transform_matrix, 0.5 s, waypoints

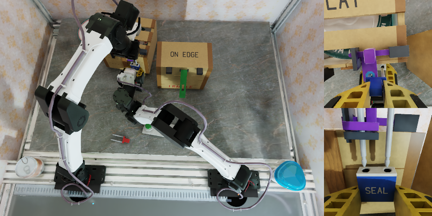R 444 108 77, 98 -21 2, -21 -98 2, 37. L 446 111 188, 31 -7 -95, -21 -98 0, 15. Camera 10 -29 844, 32 2 -95, 3 -100 -1
right matrix: -0.013 -0.212 0.977 0.444 0.027 -0.977 -0.212 0.108 1.000 0.023 0.019 0.077; gripper: 0.037
left matrix: 0.926 -0.211 0.313 0.446 -0.199 -0.977 -0.070 0.111 0.321 0.002 -0.947 0.188; gripper: 0.015

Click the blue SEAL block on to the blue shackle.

right matrix: -0.025 -0.213 0.977 0.444 0.017 -0.977 -0.212 0.109 1.000 0.011 0.028 0.087; gripper: 0.000
left matrix: 0.926 -0.214 0.311 0.445 -0.199 -0.977 -0.080 0.109 0.321 0.012 -0.947 0.187; gripper: 0.000
